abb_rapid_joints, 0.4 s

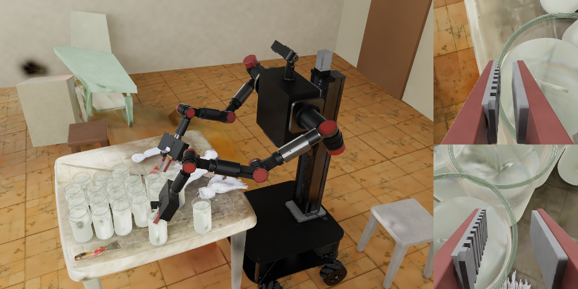R joints 152 -117 -81 -52 -12 75 -14, 619 -30 147, 58 28 -77, 43 -90 0, 28. L joints -151 -96 112 -44 -13 74 -8, 722 290 144, 48 -10 -87, -22 -98 0, 8. Camera 875 1408 1265, -29 -77 -56, -94 35 0
T_ROB_R: MoveAbsJ [152.2,-116.8,-81.4,-51.8,-12.1,75.0,-13.7], vmax, fine, tool0;
T_ROB_R: g_MoveTo 28.1;
T_ROB_L: MoveAbsJ [-150.6,-95.9,111.8,-44.3,-12.8,74.0,-7.5], vmax, fine, tool0;
T_ROB_L: g_MoveTo 7.5;

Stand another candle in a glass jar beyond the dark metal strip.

T_ROB_R: MoveAbsJ [151.7,-116.7,-81.5,-51.9,-11.9,74.5,-14.0], vmax, fine, tool0;
T_ROB_R: g_MoveTo 27.6;
T_ROB_L: MoveAbsJ [-150.7,-95.9,111.8,-44.0,-12.8,73.7,-7.5], vmax, fine, tool0;
T_ROB_L: g_MoveTo 0.0;
